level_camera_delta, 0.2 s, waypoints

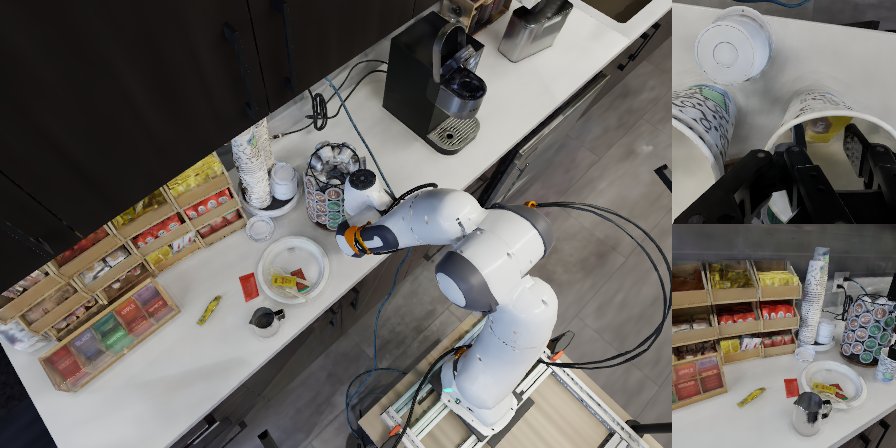R 68 1260 580, 3 100 1, -66 2 -75, 35. Camera 1344, 0 90 44, 100 0 0

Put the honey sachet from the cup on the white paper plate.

R501501495498500502499
